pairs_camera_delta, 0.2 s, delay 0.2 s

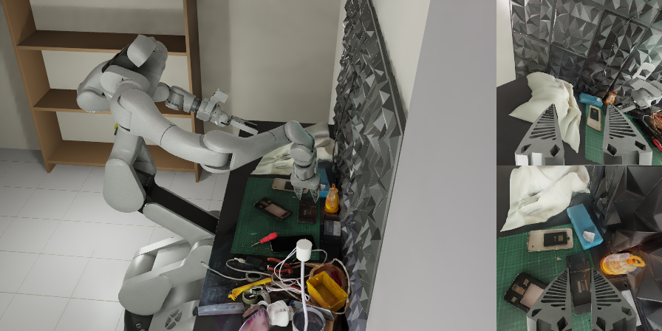R 224 119 1938, 15 56 82, 95 16 -28, 48. L 26 -146 2092, 92 37 12, 2 25 -97, 119. Camera 1244, 0 -83 -56

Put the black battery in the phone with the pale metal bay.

R: position x=-14 y=-18 z=+17 rotation rx=+0.5 ry=+14.1 rz=+9.4 grip=+1
